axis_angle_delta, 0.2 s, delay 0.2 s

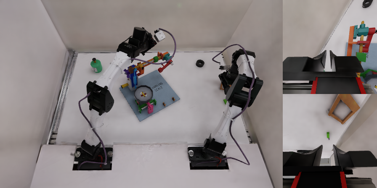R 342 -482 84, -14 -4 -99, 15 -99 2, 38. L 545 11 268, 74 -47 -49, -68 -54 -50, 15. Camera -169 41 950, 50 1 -87, -1 -100 -1

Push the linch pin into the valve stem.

right position: -1.0 0.0 -2.1; rotation: 0.17 0.95 0.26 3.9; gripper: 3.9
left position: 0.0 0.0 0.0; rotation: 0.43 0.88 -0.18 0.1; gripper: 1.5
